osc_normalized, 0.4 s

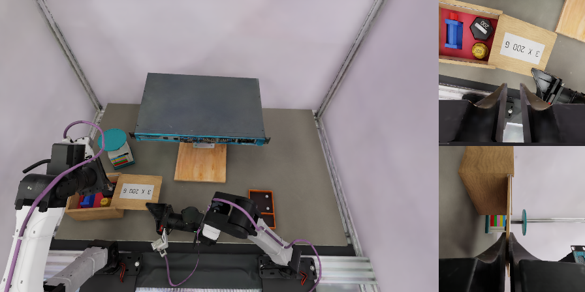R 182 197 89, 13 99 1, -2 0 100, 4. L 185 295 271, 58 2 -81, 27 -95 17, 19. Camera -140 -46 964, 57 -1 -82, 2 -100 3

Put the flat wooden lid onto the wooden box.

[0.034, 0.003, -0.001, -0.001, 0.010, 0.085, 1.00, 0.000, 0.000, 0.000, 0.000, 0.000, 0.000, 0.59]
